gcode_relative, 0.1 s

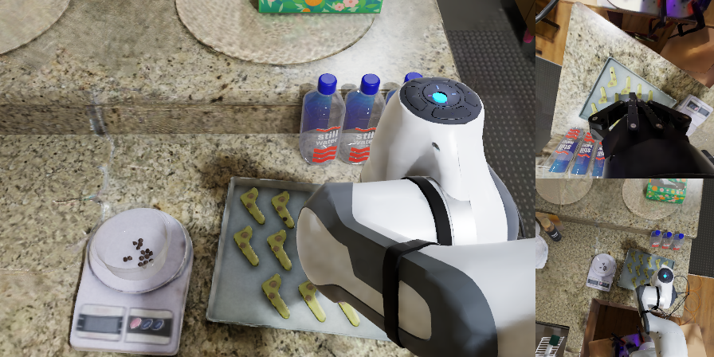R 374 -86 115, 4 1 -100, -5 100 1, 0. Camera 90 180 812, 55 -24 -80, -37 -93 2

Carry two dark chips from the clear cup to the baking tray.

G91 G1 X19.4 Y25.5 Z-0.1 A-0.1 B-0.7 C-3.8 S0.0
